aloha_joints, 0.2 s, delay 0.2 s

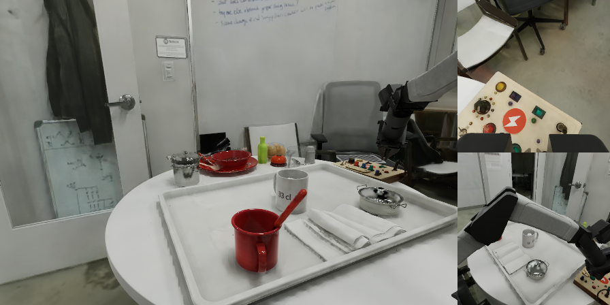R joints -34 139 114 -22 13 22, 486 -357 80, 42 -56 -71, -85 -51 -9, 7. Camera 51 482 316, 85 -46 -25, -49 -87 -3
[-0.595, 2.426, 1.993, -0.388, 0.232, 0.381, 0.09]

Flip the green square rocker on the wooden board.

[-0.605, 2.500, 2.126, -0.430, 0.270, 0.431, 0.00]
